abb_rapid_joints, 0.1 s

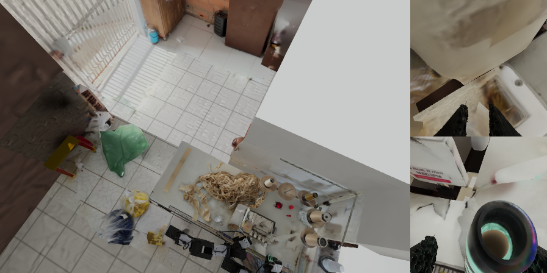R joints -79 92 43 -50 -55 -97, 176 -408 62, 79 24 -56, 25 -97 -6, 66. L joints -75 118 61 9 -35 -27, 211 -202 16, 68 -39 -62, -55 -83 -7, 19. Camera 200 122 1762, 32 16 -94, 46 -89 0
T_ROB_R: MoveAbsJ [-79.3,92.1,42.6,-49.8,-55.5,-97.3], vmax, fine, tool0;
T_ROB_R: g_MoveTo 65.5;
T_ROB_L: MoveAbsJ [-75.4,118.1,61.3,9.2,-34.5,-26.6], vmax, fine, tool0;
T_ROB_L: g_MoveTo 18.8;

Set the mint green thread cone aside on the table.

T_ROB_R: g_MoveTo 65.8;
T_ROB_L: MoveAbsJ [-75.4,118.2,61.0,8.5,-34.4,-26.6], vmax, fine, tool0;
T_ROB_L: g_MoveTo 6.6;
